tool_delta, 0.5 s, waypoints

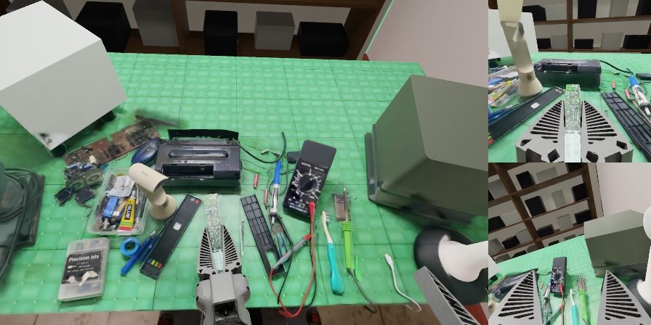R 299 341 36, -2 35 94, 95 30 -9, 119. L -36 582 168, -18 34 92, 98 1 18, 31. Camera 620, 4 85 53, 100 -5 0

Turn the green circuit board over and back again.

L517502494500500499496
